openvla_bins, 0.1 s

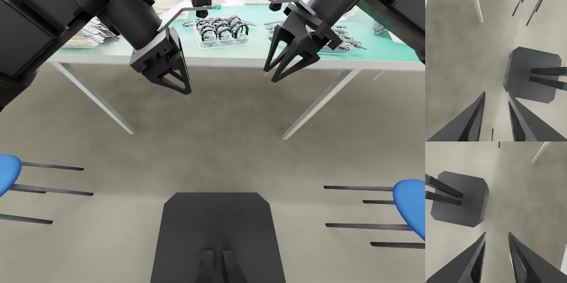R 137 -159 269, -41 52 75, -20 -85 48, 39. L -59 -124 252, 41 38 83, 20 85 -48, 38. Base. Camera 263, 0 -49 -87

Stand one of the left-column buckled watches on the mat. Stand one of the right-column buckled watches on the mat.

128 128 128 128 128 128 99 128 128 128 128 128 128 98 132 128 128
